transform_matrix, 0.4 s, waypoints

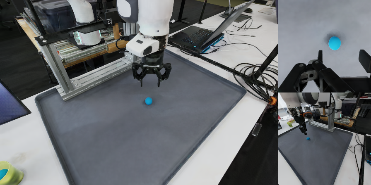R 646 -54 112, 0 1 -100, 68 74 1, 66. Camera 920 -361 487, -52 47 -72, 66 75 1
matrix: -0.736 0.677 0.003 0.646 0.677 0.735 0.011 -0.054 0.005 0.010 -1.000 0.112; gripper: 0.066

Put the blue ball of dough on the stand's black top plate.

matrix: -0.767 0.641 -0.001 0.653 0.641 0.767 -0.001 -0.060 0.000 -0.001 -1.000 0.019; gripper: 0.067
